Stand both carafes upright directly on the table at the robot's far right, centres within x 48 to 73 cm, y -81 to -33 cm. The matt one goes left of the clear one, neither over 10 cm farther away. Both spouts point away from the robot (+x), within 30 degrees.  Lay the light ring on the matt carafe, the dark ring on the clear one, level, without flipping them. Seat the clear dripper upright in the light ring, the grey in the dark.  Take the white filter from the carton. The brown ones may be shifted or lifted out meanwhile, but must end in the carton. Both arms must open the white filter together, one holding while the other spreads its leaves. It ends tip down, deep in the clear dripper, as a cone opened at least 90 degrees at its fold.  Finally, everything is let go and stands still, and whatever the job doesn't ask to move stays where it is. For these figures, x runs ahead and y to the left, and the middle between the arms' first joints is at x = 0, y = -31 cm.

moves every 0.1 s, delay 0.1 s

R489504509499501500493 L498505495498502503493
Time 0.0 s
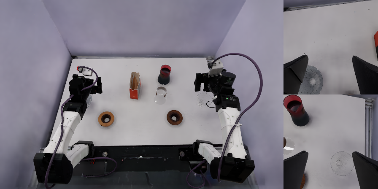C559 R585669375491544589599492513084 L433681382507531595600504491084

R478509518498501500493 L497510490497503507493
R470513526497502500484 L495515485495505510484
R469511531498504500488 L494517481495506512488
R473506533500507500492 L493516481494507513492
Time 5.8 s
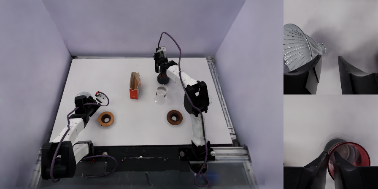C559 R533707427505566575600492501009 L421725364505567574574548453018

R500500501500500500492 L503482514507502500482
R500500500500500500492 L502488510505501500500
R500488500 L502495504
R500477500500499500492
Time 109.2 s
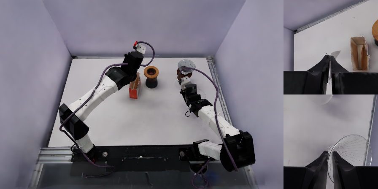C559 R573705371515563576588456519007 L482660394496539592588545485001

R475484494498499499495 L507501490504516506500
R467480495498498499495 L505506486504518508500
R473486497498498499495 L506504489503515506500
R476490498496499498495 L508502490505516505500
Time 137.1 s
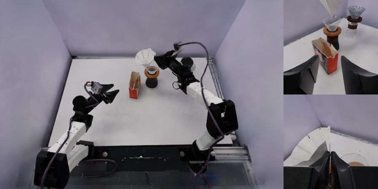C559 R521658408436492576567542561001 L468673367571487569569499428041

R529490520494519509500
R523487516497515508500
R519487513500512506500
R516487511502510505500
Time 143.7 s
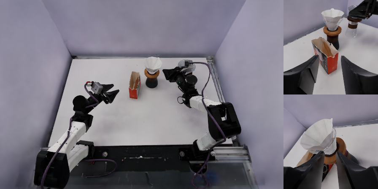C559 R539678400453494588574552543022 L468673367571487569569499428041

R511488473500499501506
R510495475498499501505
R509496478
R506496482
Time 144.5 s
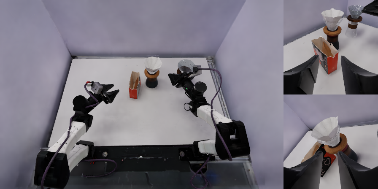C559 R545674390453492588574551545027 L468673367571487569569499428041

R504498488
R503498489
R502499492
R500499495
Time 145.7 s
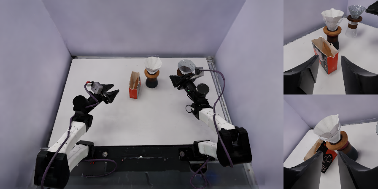C559 R546674386452493588573553544027 L468673367571487569569499428041

hold
hold
hold
hold
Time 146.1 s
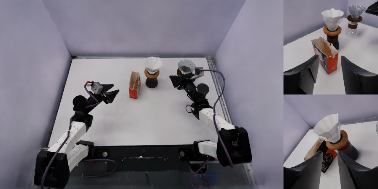C559 R546674386452493588573553544027 L468673367571487569569499428041

hold
hold
hold
hold
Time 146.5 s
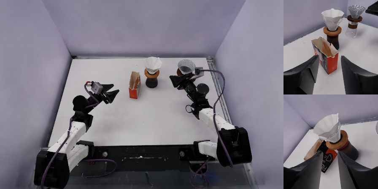C559 R546674386452493588573553544027 L468673367571487569569499428041

hold
hold
hold
hold
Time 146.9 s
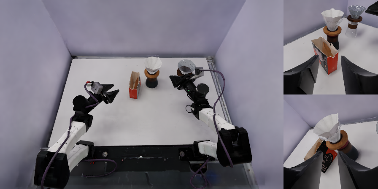C559 R546674386452493588573553544027 L468673367571487569569499428041

hold
hold
hold
hold
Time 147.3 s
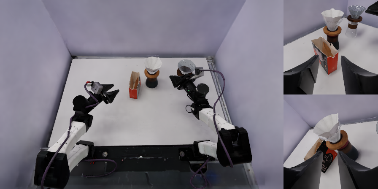C559 R546674386452493588573553544027 L468673367571487569569499428041

done
